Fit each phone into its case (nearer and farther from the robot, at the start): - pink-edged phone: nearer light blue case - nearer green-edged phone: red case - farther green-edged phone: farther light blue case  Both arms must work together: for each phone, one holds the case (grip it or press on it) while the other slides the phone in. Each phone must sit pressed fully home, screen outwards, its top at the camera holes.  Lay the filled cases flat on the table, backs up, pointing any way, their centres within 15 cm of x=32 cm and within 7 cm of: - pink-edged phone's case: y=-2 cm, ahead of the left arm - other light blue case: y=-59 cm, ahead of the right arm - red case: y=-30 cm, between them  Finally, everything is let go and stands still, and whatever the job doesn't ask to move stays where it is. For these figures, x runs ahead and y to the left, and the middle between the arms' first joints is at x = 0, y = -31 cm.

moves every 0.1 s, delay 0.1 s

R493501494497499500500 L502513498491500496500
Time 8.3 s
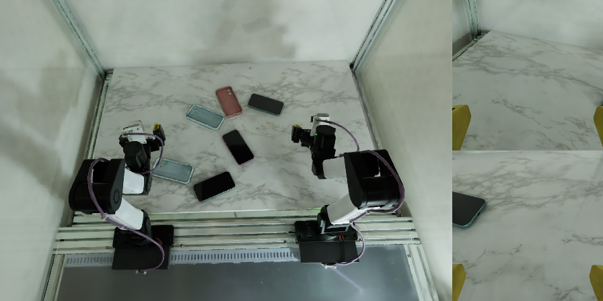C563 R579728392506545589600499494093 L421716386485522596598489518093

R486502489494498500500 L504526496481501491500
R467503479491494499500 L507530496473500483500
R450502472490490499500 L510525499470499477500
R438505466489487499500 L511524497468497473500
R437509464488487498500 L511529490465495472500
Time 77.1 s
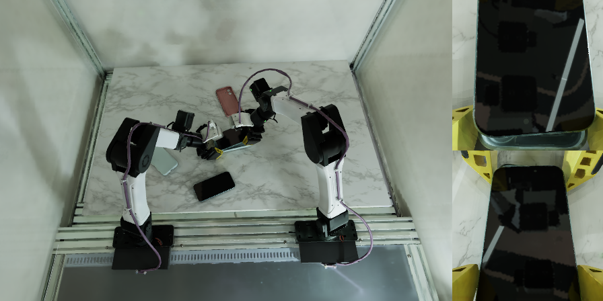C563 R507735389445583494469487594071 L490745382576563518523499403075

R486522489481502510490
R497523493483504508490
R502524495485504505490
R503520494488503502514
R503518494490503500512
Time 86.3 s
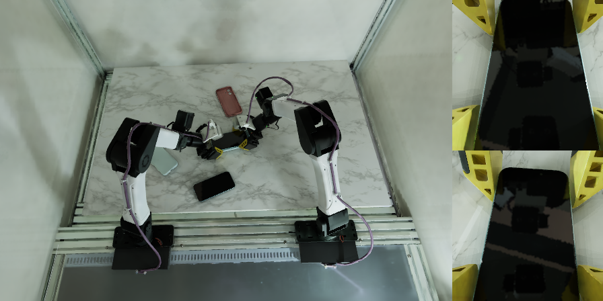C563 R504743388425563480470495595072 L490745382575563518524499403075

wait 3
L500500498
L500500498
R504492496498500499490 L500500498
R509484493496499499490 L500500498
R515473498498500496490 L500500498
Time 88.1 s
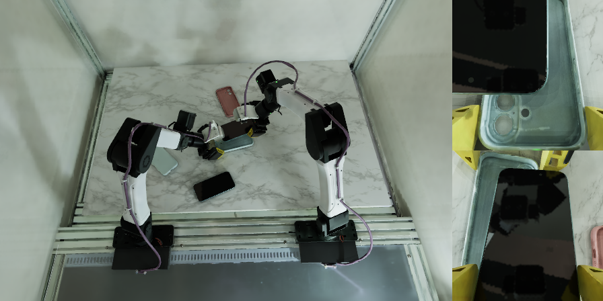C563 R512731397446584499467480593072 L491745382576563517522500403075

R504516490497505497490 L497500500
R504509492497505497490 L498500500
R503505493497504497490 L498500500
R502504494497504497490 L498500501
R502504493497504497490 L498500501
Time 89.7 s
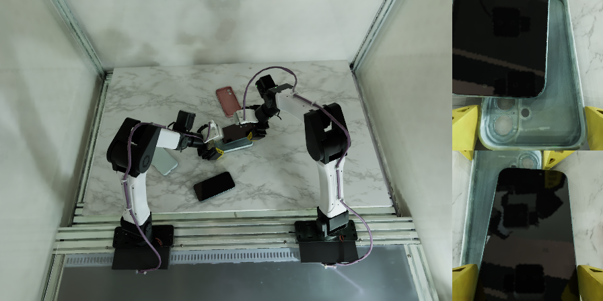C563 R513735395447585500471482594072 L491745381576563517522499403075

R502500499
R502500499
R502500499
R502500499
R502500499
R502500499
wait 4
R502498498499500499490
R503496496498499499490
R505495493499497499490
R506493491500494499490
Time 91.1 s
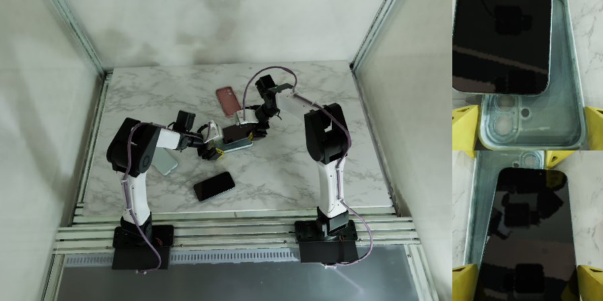C563 R514735394449586499471483594072 L491745381576563517522499403075

R505496494500495500490
R502498497501497502490
R499501498500499503490
R499503498499499503490
R497501501500499503490
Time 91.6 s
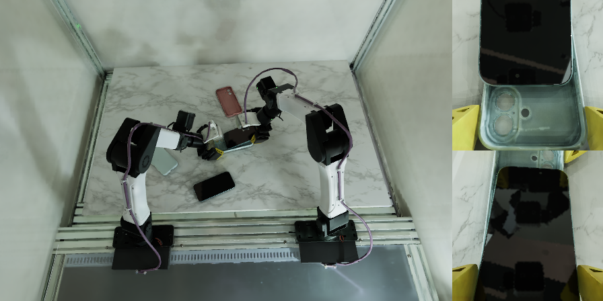C563 R516735391452587496466485593072 L491745381576563517523499403075

R497500503501500503490
R496499503501500504490
R496499503501500504490
R496499503501500504490
R496499504501500504490
R496499504501500504490
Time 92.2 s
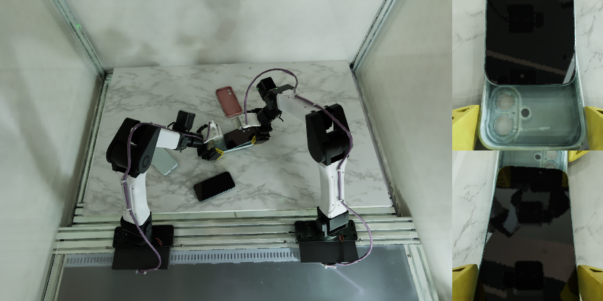C563 R516736391452587496466486593072 L491745381576563517523499403075

R496499504501500503490
R496498504501500503490
R496498503
R496499503
R497499502
R497499502
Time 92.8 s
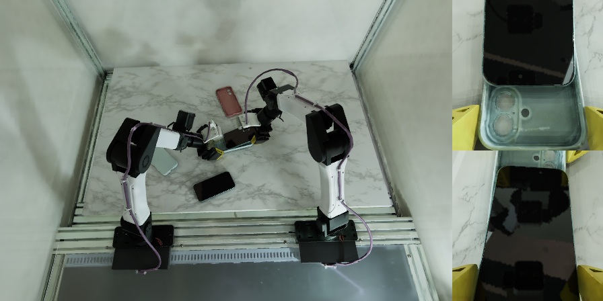C563 R516736391450587496466485593072 L491745381576563517523499403075

R498499501
hold
hold
hold
hold
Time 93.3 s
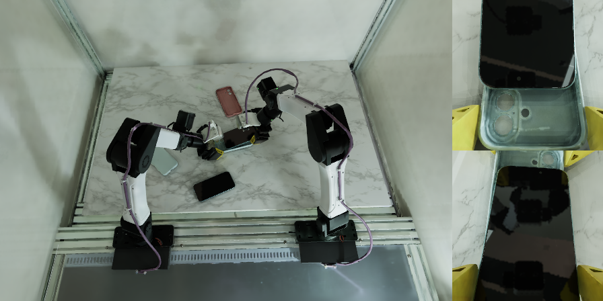C563 R515735391449586496466484593072 L491745381576563517523498403075

R503504502500500498490
R505507503501500496490
R505510500500500496490
R506512498499500495490
R505512493498499496490
R505512486496499496490
R503512484495499496490
R501510484495499496490
R493509485494500497490
R485509483491501499490
R475510481489501500490
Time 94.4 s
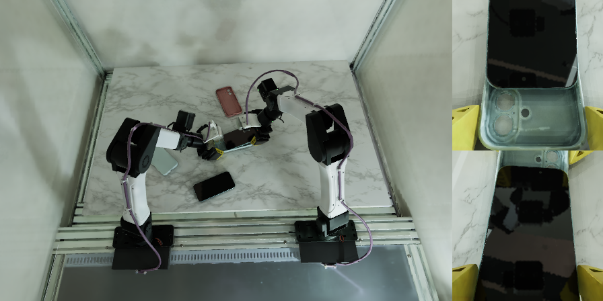C563 R515736390449586495467486593072 L491745381576563517523499403075

R466511480488500501490
R465510481487499505490
R469508483486498509490
R482511487485500511490
R490514490484501512490
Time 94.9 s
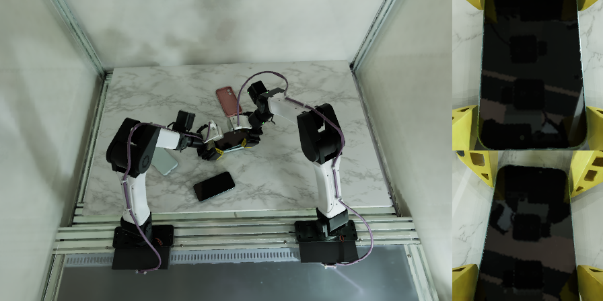C563 R506738388445583490468490594072 L491745381575563517523498403075

R492514490486501509490
R493512491489500505490
R492507491493499502514
R492505491494498501511
R492504491495498501508
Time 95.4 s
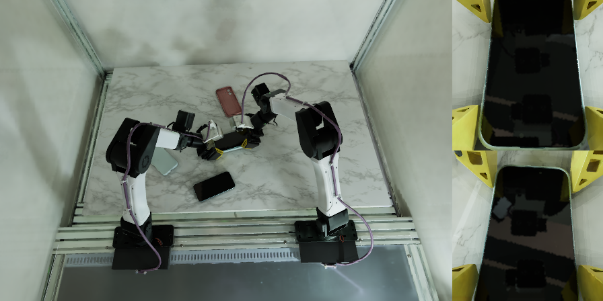C563 R506741388437576484470496595083 L490745381575564517523499403075

R495508491495499498500
R498511490495499497500
R498511491495499497500
R501501488493499496500
R504488486492500496500
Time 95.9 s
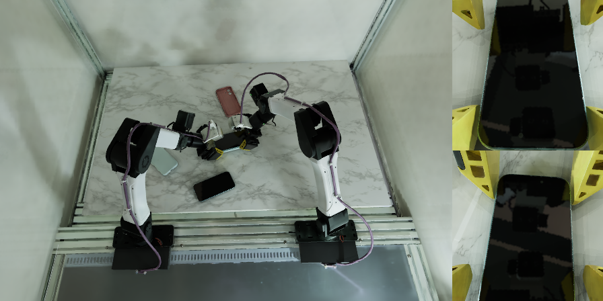C563 R504741387436575481469497595083 L490745381575564517523499403075

R499475496496502500500
R494467505500504504500
R490470508501507507500
R489474508501508509500
R492479506502507508460
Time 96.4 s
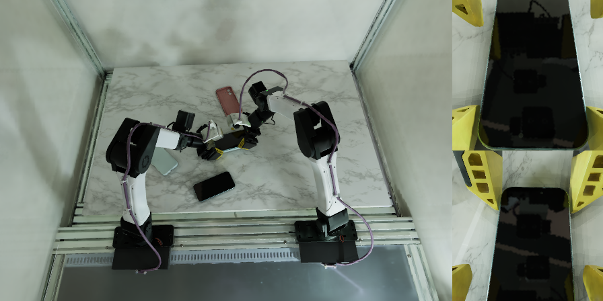C563 R503738387435573479472502596083 L490745381575564517523499403075

R495482504503505506460
R497488504504503505460
R497492506506502504479
R501507505506502502489
R504521504505502499500
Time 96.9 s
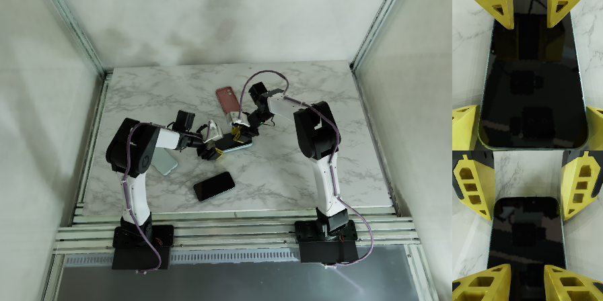C563 R501738388431570481476502597023 L490745381575564517523499403075

R509531499502502495500
R513540496499503491500
R513539495498503491500
R514539493497503490500
R514536494497502490500
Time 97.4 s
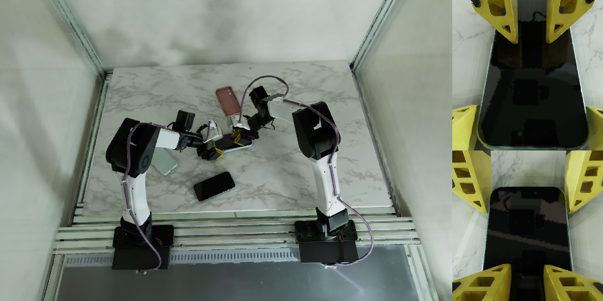C563 R501742387430569483476500597023 L490745381575564517523499403075

R513533494497502490500
R514533494497502490500
R514533494497502490500
R514533494497502490500
R514533494497502490500
R514533494497502490500
R514533494497502490500
R517521492496501492500 L500501500500500500490
R519508489495499494500
R529484502504498502500 L499495498498500500490
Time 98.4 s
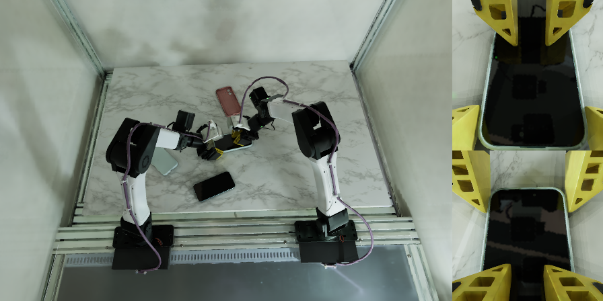C563 R501743387430569483476500597023 L490745381575564517523499403075

R538460513513498509500 L498489496497500501490
R555448523525500515540 L500461495494498500490
R563437527536501520540 L501434495491496499490
R562438524542501521540 L509415505489489490490
R557444523546500520531 L521403518491483479490
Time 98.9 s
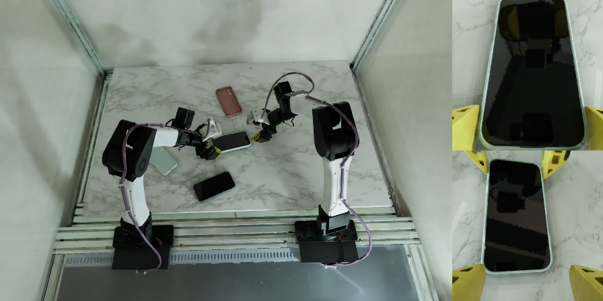C563 R520732393421562496481482596067 L489740379572569514529489405075

R549450521547499517522 L531407524489480470490
R544451520548500515506 L537413522485480466490
R537448520550500513500 L542414519484483463490
R533444519552500511500 L546409519484486460490
R526441518553500508500 L546404519484489458490
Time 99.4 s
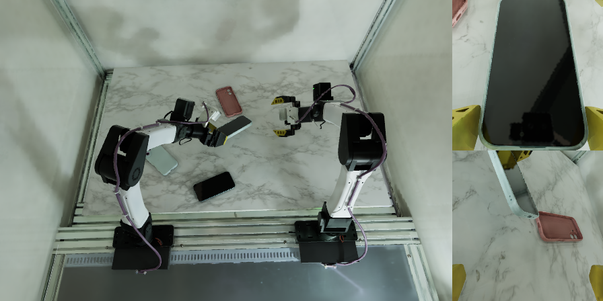C563 R540718400411539524494438578092 L494727384577560520554454430075

R522440516554500506500 L545402519484491457490
R515441512554501504500 L544403518483495458490
R510441508553502502500 L543408515482498459490
R503445505550503500500 L542414512480501461490
R499447503548504499500 L539419509479504462490
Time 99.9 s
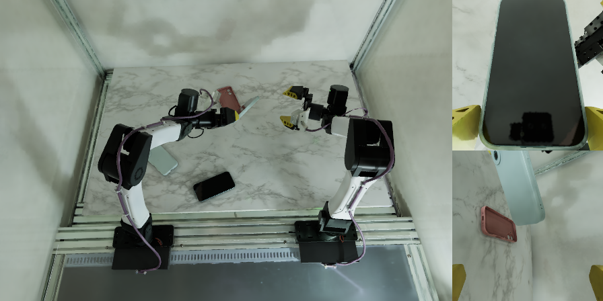C563 R545704403409514539501407536092 L505711391590537524544416469075

R496458501537503499500 L538429506479507464490
R494471500526503499500 L536436506480509465490
R495482499515503499500 L532447504488511470490
R498492500508504500500 L528454502495511475490
R502496501504505500500 L521452498507511480490
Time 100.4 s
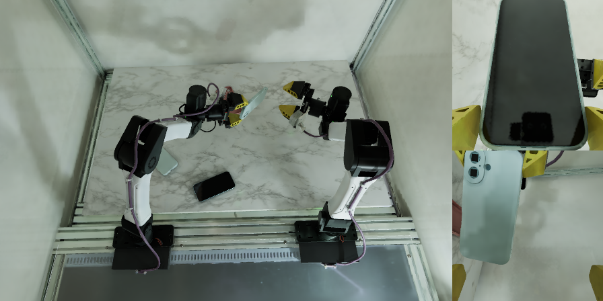C563 R543694402408500540501400503092 L515708398597518518515402514075

R503496502504505500500 L515449496516510484490
R503497502503505500500 L511445494521509487490
R503497502503505500500 L509445494522508488490
R503497502503505500500 L508448493522508489490
R503497502502504500500 L508450493522508490490
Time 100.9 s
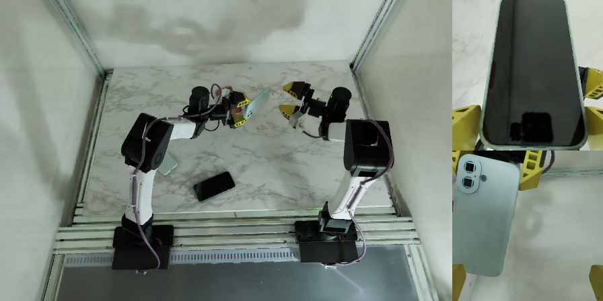C563 R543694402408500540501400502092 L518708399598512517509403522075

R503496502502504500500 L508451493522508490490
R502495502502503500500 L508452493521508490490
R502496501 L507455493520507491490
R501495501 L505463494518505492490
R501496500 L502472496514503494490
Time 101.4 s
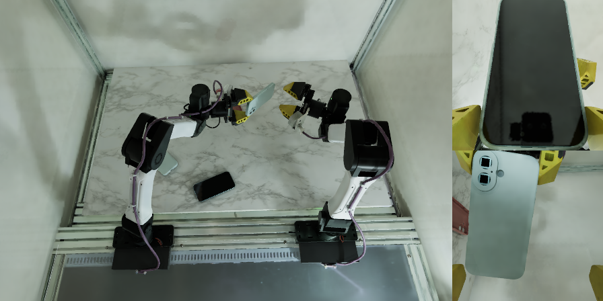C563 R544694403410499543501400500092 L520702398599507512505401514075

R500496499 L500478498511501496490
R500496499 L499482500508500497490
R500497499 L498486501505499498490
R500498499 L498489501503499499490
L498491501
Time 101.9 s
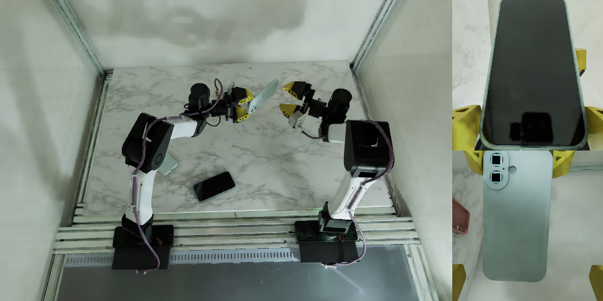C563 R544693403410499543501400499092 L521698397600502510502400504075

L499494502
L499499502
L499502502
L499504502
L499504502
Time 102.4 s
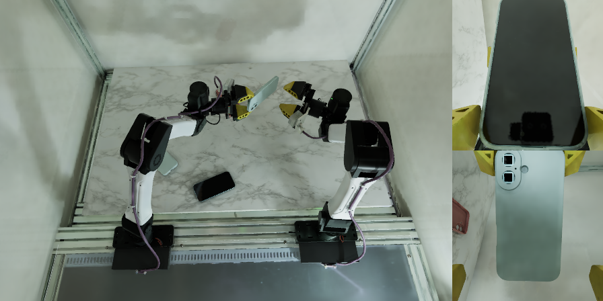C563 R544693403410499543501400499092 L520695397600501510501400502075

L499504502
L499504501
L500504501
L500504501
L500504501
L499503501
L500503501
L500503500
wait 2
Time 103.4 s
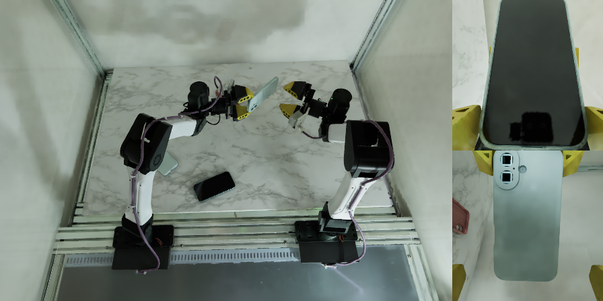C563 R544693403410499543501400499092 L520696397600501510501400503075

hold
R493500507499502501500
R485500513499504502500
R475502514499501502500
R469504514500498502500
R480505514
R491506513
R499504511
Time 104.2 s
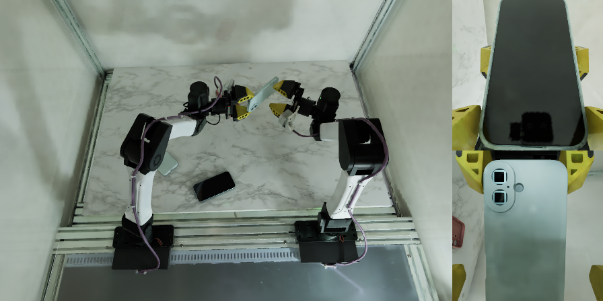C563 R535693403409498541502400500092 L520696397600501510501400503075

R500503510
R500503510
R500503510
R494504512500503500500
R489504513499504500500
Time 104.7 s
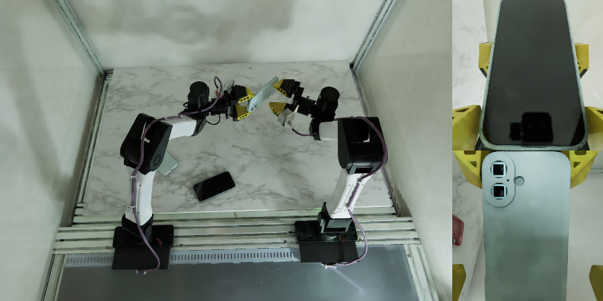C563 R535694405409498542503400500092 L520696397600501510501400503075

R483502509499501500500
R480501506500499500500
R487503504
R494504502
R499504501
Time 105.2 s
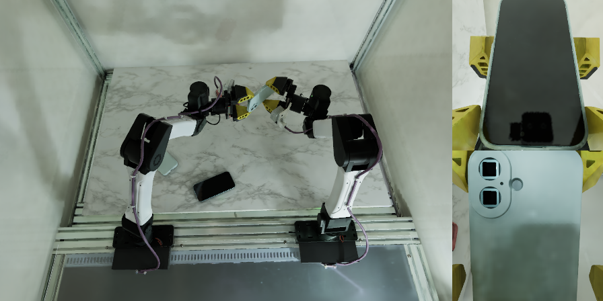C563 R529693408409497542503400499092 L520696397600501510501400503075

R500503501
R500503501
R500503501
R499503501
R499503501
R499503501
R499503500
R499502500
hold
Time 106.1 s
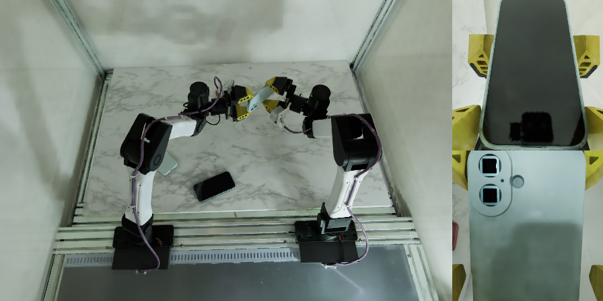C563 R529694408409497542503400499092 L520696397600502510501400503075

hold
hold
hold
hold
hold
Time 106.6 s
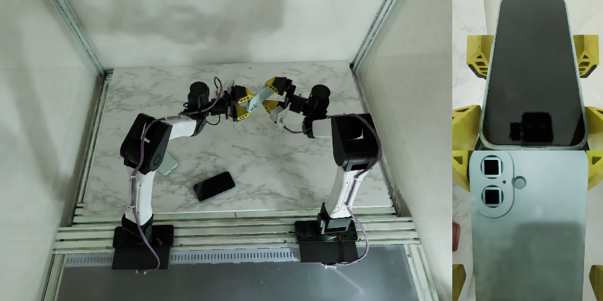C563 R529694408409498542503400501092 L520696397600502510501400503075

R500500500500500499467
R500500500500500499467
R500500500501500499483
R501499499501500500486
R501500499501500500486
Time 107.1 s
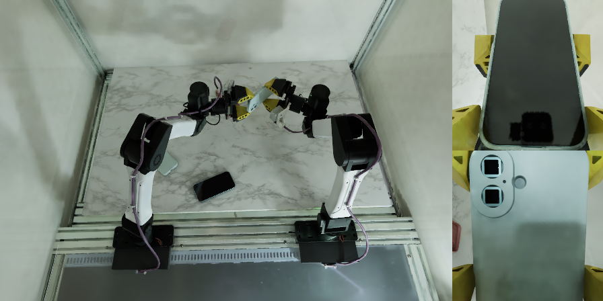C563 R529694408409498542503400501075 L520696397600502510501400503075

R501499499501500500486
R501500499
R500500499
R501499499 L500500500501500500519
R500500499 L500500500500500500519
R500499499 L500500500500500500514
R500499499 L500503500
R500499499 L500504500
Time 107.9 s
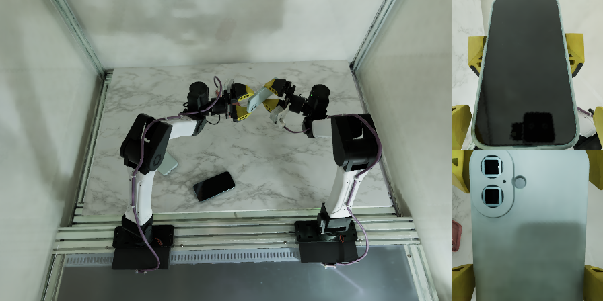C563 R529695408409498542502400501075 L520695397600500510500400501092

R500499499 L500504500
R503494496 L493503498499502501500
R506490493499500500490 L486502496499503501500
R517500486490505499490 L474502499
R527508480480509498490 L462501501499501501500
R536516475471516495490 L468496501
R539522475465520493490 L480493499501500499500
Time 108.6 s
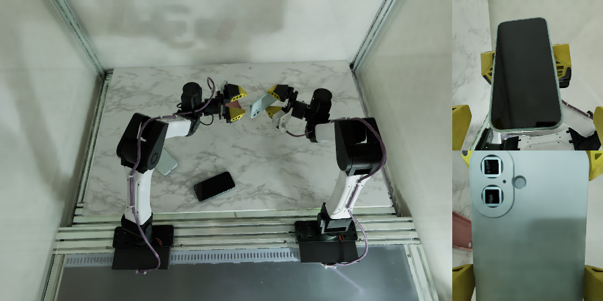C563 R533699404412506546501401516075 L512698398599502512501400504092

R537529472461521491490 L494492495
R535536468458520490490 L500494491501503499500
R535539465457519488490 L500494492501503499500
R535539462456517487490 L500493492501503499500
R535534461457515486490 L500493493501503499500
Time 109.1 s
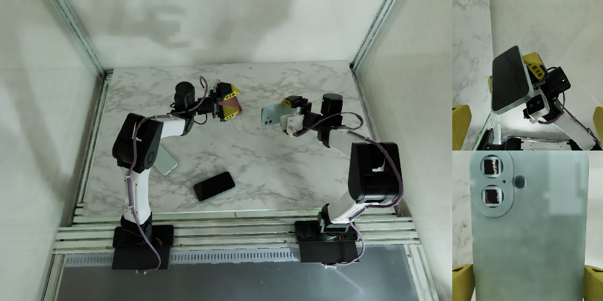C563 R546711396429541557499418558075 L508697400599501514501400503092

R535525464460513486490 L501493493500503500500
R534517465462511485490 L501494494
R532516464462509485490 L500496495
R531520463460507486490 L501501497
R531526461457506486490 L501504499
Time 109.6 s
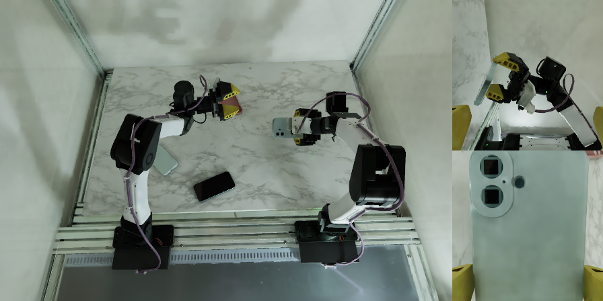C563 R560722388451578540498453588075 L508694398599500511500400501092

R530529466460505488490 L501505500
R527527474464503489490 L501505500
R518528484476502494490 L501504500
R511530492485501498490 L501503500
R504524488490500501490 L501503500
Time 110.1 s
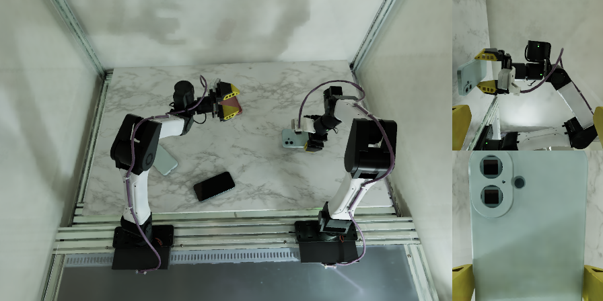C563 R571737385468594510500490599075 L508695398599501511501400502092

R500518488492500503490 L500502500
R498509489495500503490
R497504489495500503490
R498501489495500503490
R497500489495500504490
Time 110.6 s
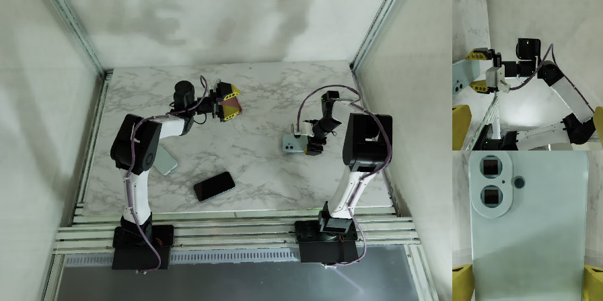C563 R572743383470595505500495600075 L509695398599501511501400503092

R497500490495500504490
R497499490496500504490
R497499490496500504490
R496499490496500504490
R495499490496500503490
R495499492496500503490
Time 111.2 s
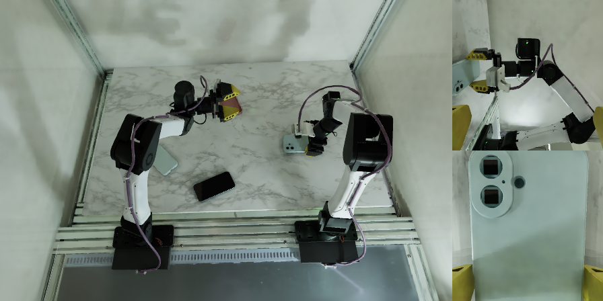C563 R572744383469595504500496600075 L509695398599501511501400503092

R497499494497500502490
R498499496
hold
hold
hold
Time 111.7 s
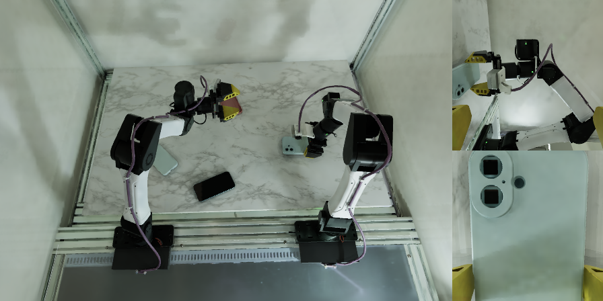C563 R571743381467594501500499600075 L509695398599501511501400503092

hold
R500503503502500499490 L496500497507498502500
R501505505 L493500493514495504500
R501511505 L483508479523493511500
R501515506 L475510469530491515500
R501514505 L469516459534492520500
